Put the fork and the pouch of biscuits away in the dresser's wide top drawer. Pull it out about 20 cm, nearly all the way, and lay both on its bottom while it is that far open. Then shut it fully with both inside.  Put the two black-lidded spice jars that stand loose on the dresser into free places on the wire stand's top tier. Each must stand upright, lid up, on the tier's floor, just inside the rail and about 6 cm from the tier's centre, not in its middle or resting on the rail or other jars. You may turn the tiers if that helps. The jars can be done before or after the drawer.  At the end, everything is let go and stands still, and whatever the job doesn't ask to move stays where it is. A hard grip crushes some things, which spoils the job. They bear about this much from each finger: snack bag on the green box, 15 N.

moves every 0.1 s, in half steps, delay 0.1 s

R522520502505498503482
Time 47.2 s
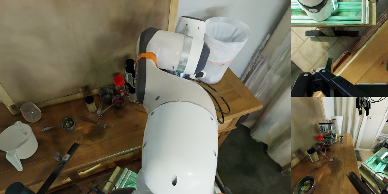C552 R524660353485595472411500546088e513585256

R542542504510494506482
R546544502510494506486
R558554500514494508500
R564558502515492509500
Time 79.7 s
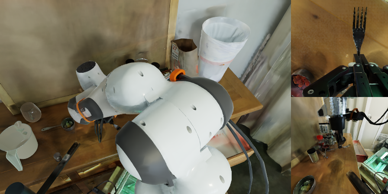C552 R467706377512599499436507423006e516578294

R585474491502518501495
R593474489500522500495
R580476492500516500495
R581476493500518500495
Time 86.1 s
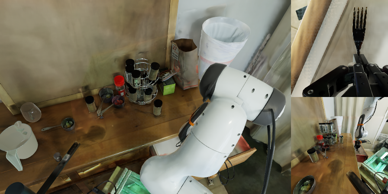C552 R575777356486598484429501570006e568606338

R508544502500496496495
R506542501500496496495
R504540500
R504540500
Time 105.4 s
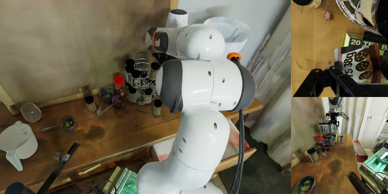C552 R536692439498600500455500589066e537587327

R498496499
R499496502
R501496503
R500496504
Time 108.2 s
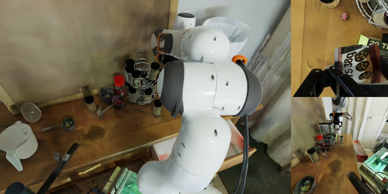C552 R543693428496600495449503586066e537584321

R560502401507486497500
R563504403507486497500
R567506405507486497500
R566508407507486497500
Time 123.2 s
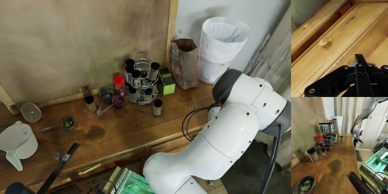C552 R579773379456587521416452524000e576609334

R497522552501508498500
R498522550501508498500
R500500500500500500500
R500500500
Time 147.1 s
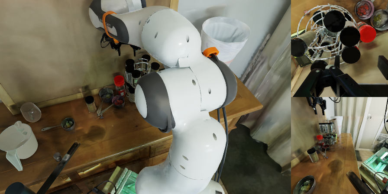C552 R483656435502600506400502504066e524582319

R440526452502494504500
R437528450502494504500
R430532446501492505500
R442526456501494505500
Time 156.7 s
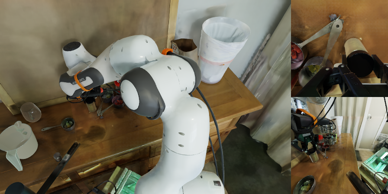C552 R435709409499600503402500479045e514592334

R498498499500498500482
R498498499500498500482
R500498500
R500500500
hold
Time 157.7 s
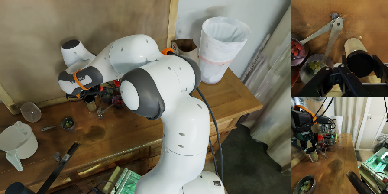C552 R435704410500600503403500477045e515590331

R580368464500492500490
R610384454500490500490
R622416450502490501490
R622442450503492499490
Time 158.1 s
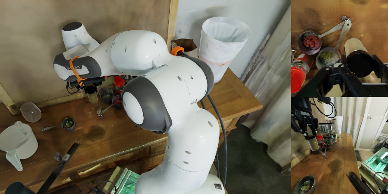C552 R443687408499600502404499472045e517584320

R613458452503494499490
R585476460
R581474470502496501490
R584468476502496501490
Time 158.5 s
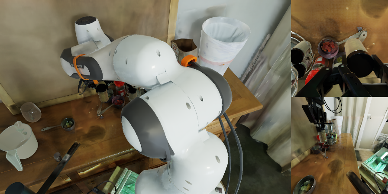C552 R457679403499600502405500468044e518579304

R594462480502494501490
R578468484
R591456485502494501490
R605446484502492501490
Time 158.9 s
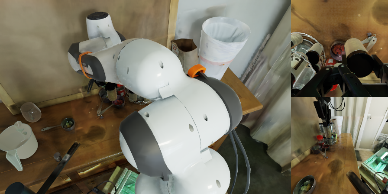C552 R468674402500600502407501464045e519577295

R627434488502490504490
R638426492502490504490
R641422494502490504490
R637424498502490504490
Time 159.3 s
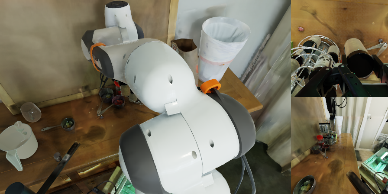C552 R486664401500600501409501458045e520577287

R618438506502490504490
R600452516502492504490
R588462525501492503490
R558478521
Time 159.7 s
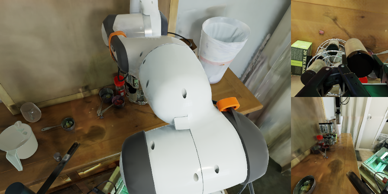C552 R504654402499600502412501453044e521577282

R550496542499496502490
R544512562500494500490
R536518557
R520536568
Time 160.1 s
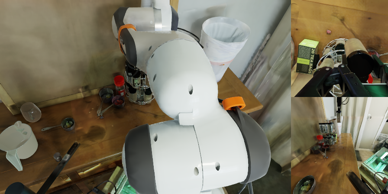C552 R512652406499600502414500449044e522577285

R504546570502498501490
R496550572
R491548569504498500490
R492538560
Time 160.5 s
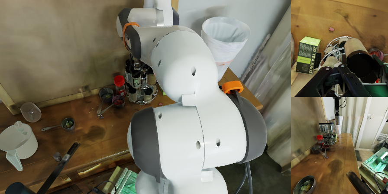C552 R512658412498600500415499448044e523577292

R491530553
R493524547
R493522543
R494520541505504499490
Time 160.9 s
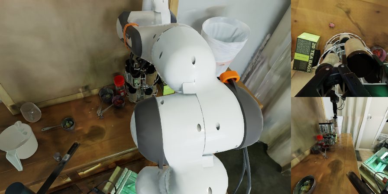C552 R511662416498600500416498446044e524577297

R493520538505504499490
R493520538504504500490
R492520537504506500490
R494518536504506500490
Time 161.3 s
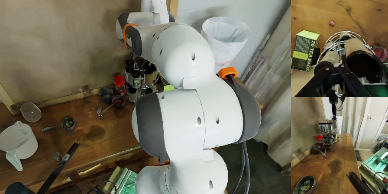C552 R510664418498600499416498445044e525577300

R496514533507506500490
R497510528507506500490
R499508525507506500490
R498506522505506499490
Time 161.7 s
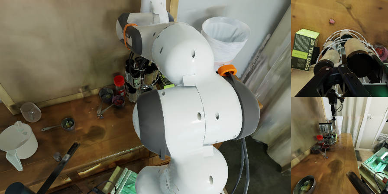C552 R509665419498600500416498445044e525578301

R500506523505506499490
R500506519504506500490
R501506514
R502504508
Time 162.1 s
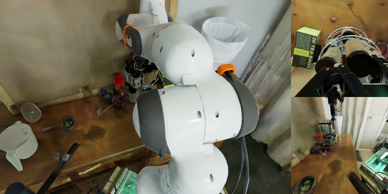C552 R509665421498600502415500447044e525578302

R502500504
hold
hold
hold
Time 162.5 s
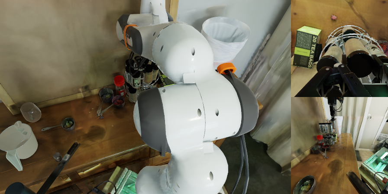C552 R509665422498600502415500448044e525578303

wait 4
R500500496
hold
R500500496
R500500496
hold
R500500496
R500500496
R500500496
R500500496
R501500494
R501500494
R501506494
R501512494
R502514497
R501516498
R502518501
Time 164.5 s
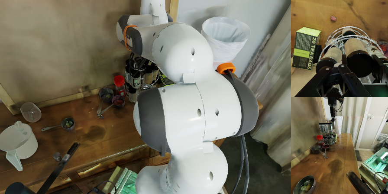C552 R509667422498600501415499448044e525578303

R500516504
R500512507
R500512507
R500512507
R500512507
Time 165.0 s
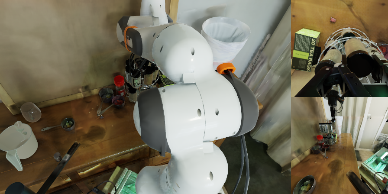C552 R509668421498600501415499448044e525578303

R499510506
R499504506
R499500506
R500498504
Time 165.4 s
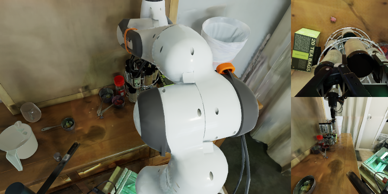C552 R510669421498600502415499448044e525578303

R500498504
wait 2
R499504502
R499510502
R499516502
R500516500
R500520500
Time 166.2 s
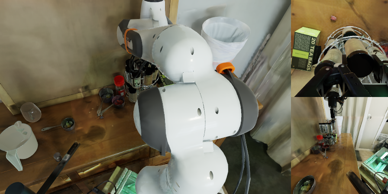C552 R509670422498600502415499448044e525578303

R500520500
R500522500
R501518498
R501512498
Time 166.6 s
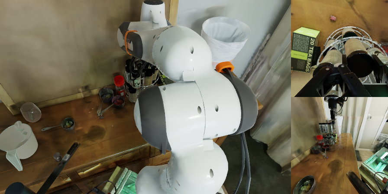C552 R509673422498600502415499448044e526578304

R501508498
R501504498
hold
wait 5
R500502500500500500514
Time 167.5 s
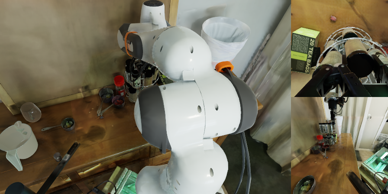C552 R509673422498600502415499447044e526578304

R500502500500500500509
R501502498500500500509
hold
hold
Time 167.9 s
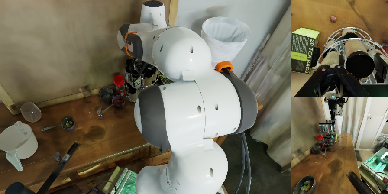C552 R509674422498600502415499447053e526578304

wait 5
R500466500
R500434500
R504396489
R509368470
R518372448
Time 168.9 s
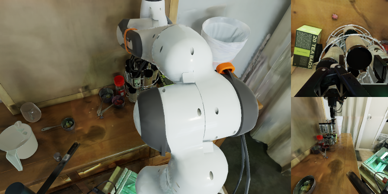C552 R510666423499600504415501448053e525578302

R520386432
R512426442495498504500
R504460458495498504500
R497486475494496506500
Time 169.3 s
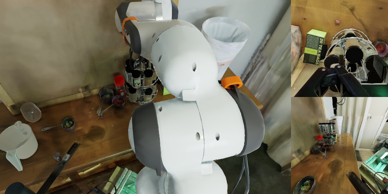C552 R513649416501600506414504449053e523577293

R495502481491496506500
R496506484491496506500
R495504485493496508500
R496502491494498506500
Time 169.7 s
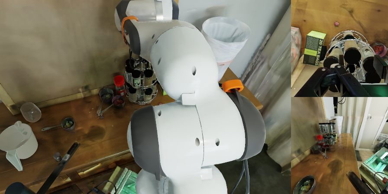C552 R513650415500600504414502448053e523577292

R499500495
hold
hold
R498496503
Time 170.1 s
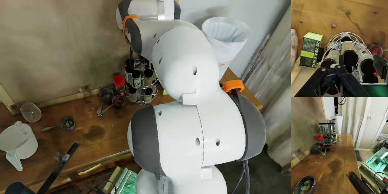C552 R513650413498600502415500448053e523577292

R498496503
R498496503
R498496503
R498498503
R498498503
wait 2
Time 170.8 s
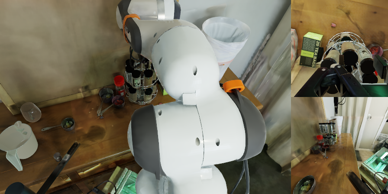C552 R513650414498600502415500448053e523577292

hold
hold
hold
hold
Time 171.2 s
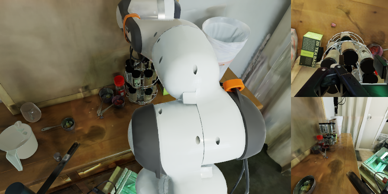C552 R513650414498600502415499448053e523577292

hold
hold
hold
hold
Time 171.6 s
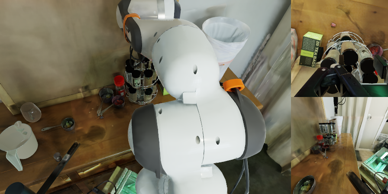C552 R512650414498600502415499448053e523577292

hold
hold
hold
hold
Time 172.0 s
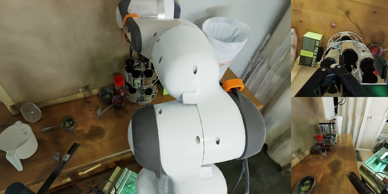C552 R512650414498600502415499447053e523577292

hold
hold
hold
hold
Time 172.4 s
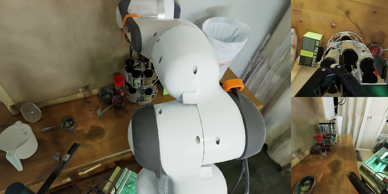C552 R512650414498600502415499447053e523577292

done
